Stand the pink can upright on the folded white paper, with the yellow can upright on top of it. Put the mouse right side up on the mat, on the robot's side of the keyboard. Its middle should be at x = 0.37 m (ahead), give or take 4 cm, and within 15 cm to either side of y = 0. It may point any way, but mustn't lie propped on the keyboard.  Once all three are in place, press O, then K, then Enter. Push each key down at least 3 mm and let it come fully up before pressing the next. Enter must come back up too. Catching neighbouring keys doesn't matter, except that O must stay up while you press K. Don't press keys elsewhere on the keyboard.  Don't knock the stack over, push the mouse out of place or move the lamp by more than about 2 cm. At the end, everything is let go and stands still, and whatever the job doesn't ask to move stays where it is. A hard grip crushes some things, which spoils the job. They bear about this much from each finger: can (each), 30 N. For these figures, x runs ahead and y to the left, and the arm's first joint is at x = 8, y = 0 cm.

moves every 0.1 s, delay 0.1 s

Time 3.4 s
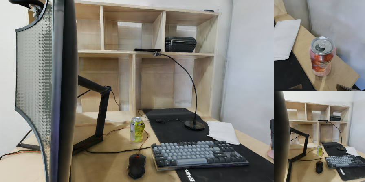C510 R643578364541550577588500453073

R521487529505504496500
R519489527504503497500
R514493518502503498500
R512497516
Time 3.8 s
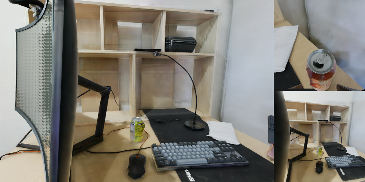C510 R648577372544546577587500450073

R511498514
R512499516
R511498513
R510498512
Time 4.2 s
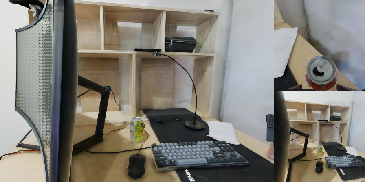C510 R650577375544546577587501450073

R510499511
R510500512
R510500513
R509500511
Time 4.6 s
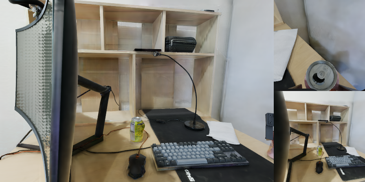C510 R651576378544545577587501450073

R508500508
R506500505
R506501505
R506501505
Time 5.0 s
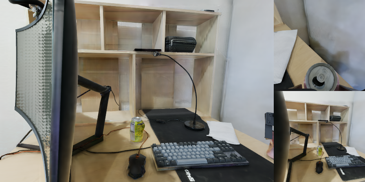C510 R652576379544545578587501450073

R506501505
R505500504
R503500502
hold
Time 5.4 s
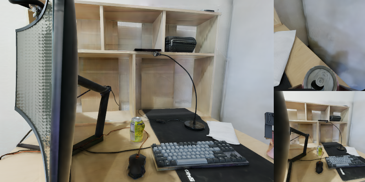C510 R653576380546545577586500449073

hold
hold
hold
hold
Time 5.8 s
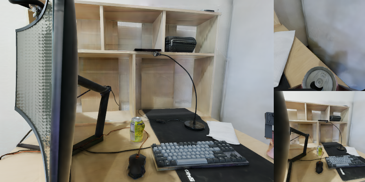C510 R653576380546545576586500448073

hold
R499500500500499500495
R499500500500499500495
R499500500500499500490
R499500500500499500490
R499500500500499500495
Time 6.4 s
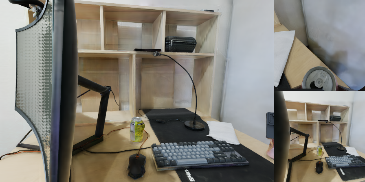C510 R653576380546545576586500448065

R499501500500499500492
R499501500500500500495
R499500499500500500495
R500490499500500500505
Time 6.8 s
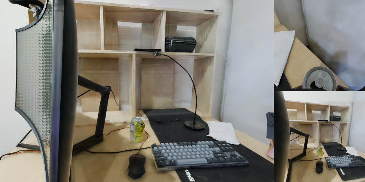C510 R653576380546545576586500448062

R500479499
R499465502
R498453504
R493454515501497499500
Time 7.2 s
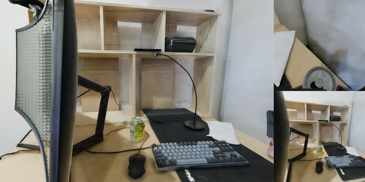C510 R654572381546546576586500448062

R488465522500495500500
R481485529498493501500
R478501531496493502500
R479512533495493502500
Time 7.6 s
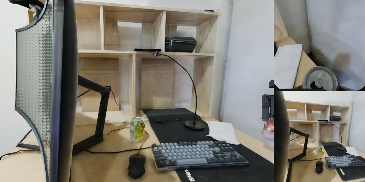C510 R652558390543540581588500453062

R480514533494493502500
R481509535496493501500
R482502537498493500500
R482499538499493500500
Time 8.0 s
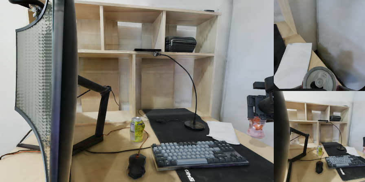C510 R645562402536544582592500460062

R482501537499493500500
R481503537498493500500
R481505536497493500500
R480506537497492500500
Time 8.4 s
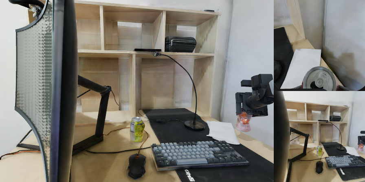C510 R641561415531543585594500466062

R480506536497492500500
R480506536497491500500
R479507536496491500500
R480511533496491500500
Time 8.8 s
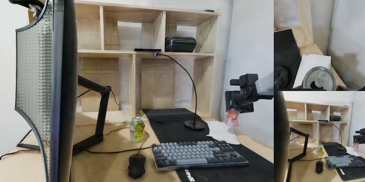C510 R636561429525542587596500473062

R481514529496492500500
R485515516496494501500
R489522507496496501500
R493525502496497500500
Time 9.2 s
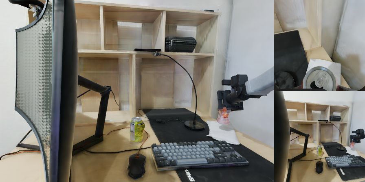C510 R631562438519542589598500479062

R495521502497498500500
R495522501498498500500
R495519501
R495516501
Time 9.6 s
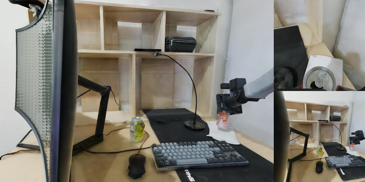C510 R631568438518545587598500480062

R495517501
R495520501
R495519500
R495520499
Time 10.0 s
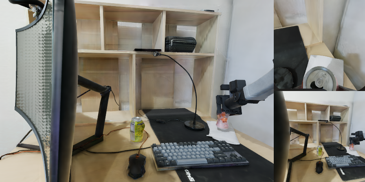C510 R631569439518544588598500480062

R495519499
R495517499
R495515499
R495513499
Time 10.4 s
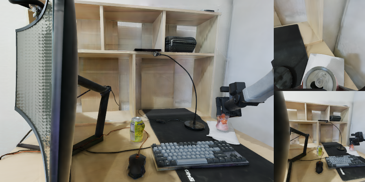C510 R631572439518544588598500480062

R495511499
R495511499
R495510499
R496508499
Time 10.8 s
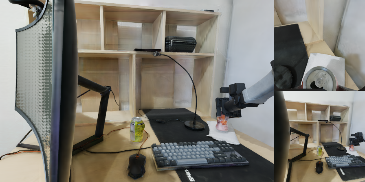C510 R631573439518544588598500480062

R498504500
hold
hold
hold
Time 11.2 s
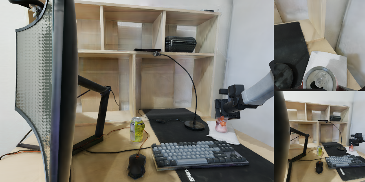C510 R630575439517545588598500481062

R501500499500500500514
R501500499500500500513
R501500500500500500510
hold
hold
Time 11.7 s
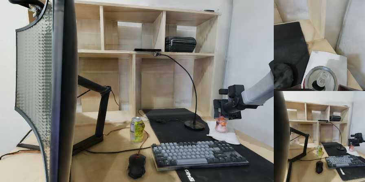C510 R630575439517545588598500482075

hold
R499499491
R497498482
R495496472
R494482469
R494462471507500498500
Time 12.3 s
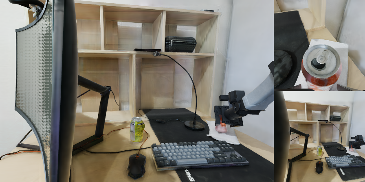C510 R628585430516552584598500482075

R495450473510500498500
R488451476511498498500
R480459477510497498500
R469470485508494499500
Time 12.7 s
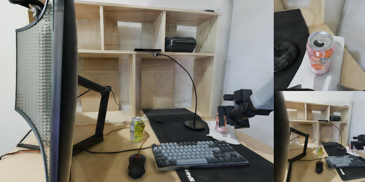C510 R626580419516551585598500482075

R460478490506492499500
R456479496506491499500
R457479496506491499500
R458477496506491499500
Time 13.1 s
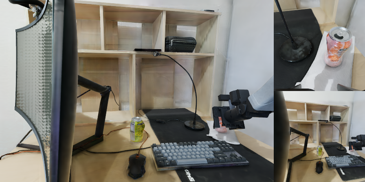C510 R613580414508550586600500491075

R460476497506491500500
R460476497506491500500
R459477496506491500500
R458479495506491500500
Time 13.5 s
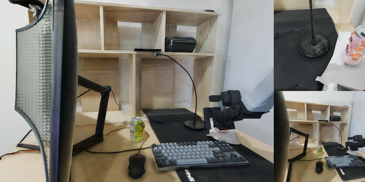C510 R600580412499550587600500501075

R458479494506491500500
R458479495506492500500
R459479495506492501500
R459478496506492501500
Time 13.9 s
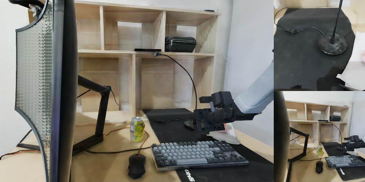C510 R585580409490550586599500512075

R460479495506492501500
R460479495505493501500
R460480495505493501500
R460481495505493501500
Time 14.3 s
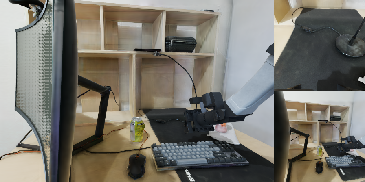C510 R571581407480549585597500523075

R460482495505493502500
R460483496505493502500
R460484497504493502500
R460486497504493502500
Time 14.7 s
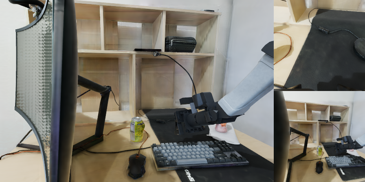C510 R558580403471548583594500533075

R459487499504493502500
R458488500503493502500
R457490501503493501500
R457490500503493501500
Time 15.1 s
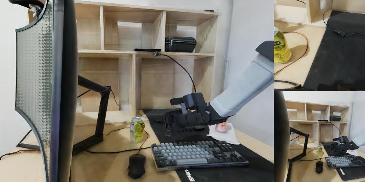C510 R546580400463547580591500542075

R457491499502493501500
R458493498501493501500
R461494498501494501500
R473495499500496501500
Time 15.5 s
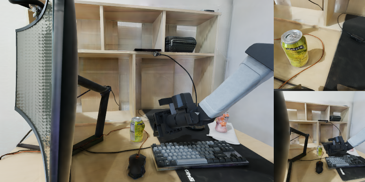C510 R531579398454545576586500552075

R477496499500497500500
R480496499500497500500
R480496500
R481496498499497500500
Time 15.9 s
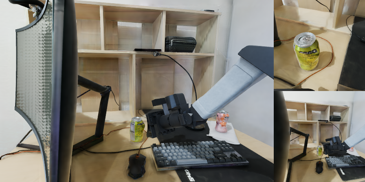C510 R523579397450544574583500556075

R485496499
R489496500
R491497500499499499500
R490498500
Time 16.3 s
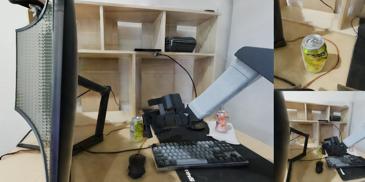C510 R519579397448544573581500558075

R489498499
R489498499499499499500
R491497499
R495497501
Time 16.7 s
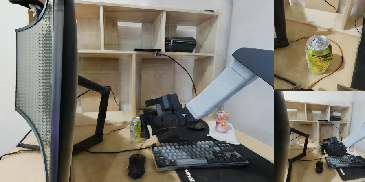C510 R516580396447544572580500560075

R497497502
R498496502
R498496502
R498496502
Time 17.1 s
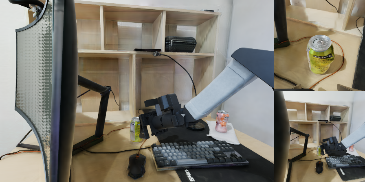C510 R515580396446545572580500560075

R498496501
R499499500
hold
hold
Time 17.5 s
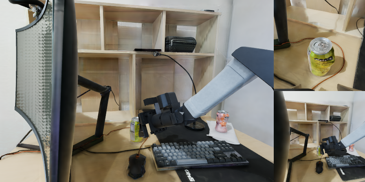C510 R514578396446545571580500560075

hold
hold
hold
hold
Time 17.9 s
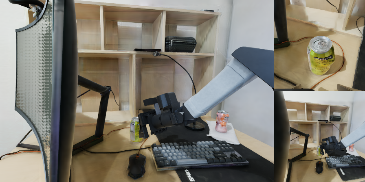C510 R515579396447546571580499560075

R496505507
R492510513
R488513518
R488513519
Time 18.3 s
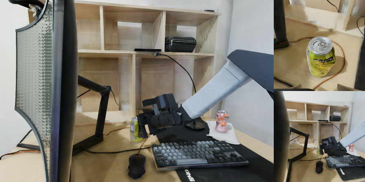C510 R513581398447546571580499560075

R489507518
R489502518
R490498517
R490499516
